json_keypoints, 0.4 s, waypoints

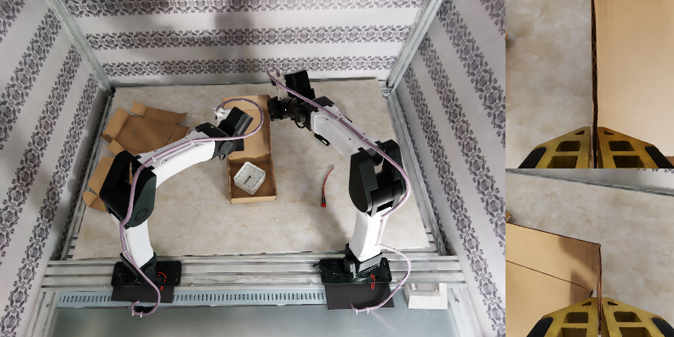R 478 -79 186, 62 42 -66, 39 -90 -20, 0. L 397 70 125, 63 7 -78, 8 -100 -2, 1. Camera -169 -28 936, 49 2 -87, -1 -100 -2
{"right": {"points": [402.8, -129.8, 265.0, 473.8, -70.2, 188.1, 481.8, -88.3, 184.1]}, "left": {"points": [321.4, 61.4, 217.8, 397.5, 59.1, 124.4, 395.8, 80.3, 125.0]}}

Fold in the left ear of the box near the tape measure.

{"right": {"points": [387.4, -85.7, 274.4, 473.6, -67.9, 192.3, 475.1, -87.9, 192.0]}, "left": {"points": [321.1, 59.8, 218.0, 397.9, 57.0, 125.3, 396.8, 77.0, 125.9]}}
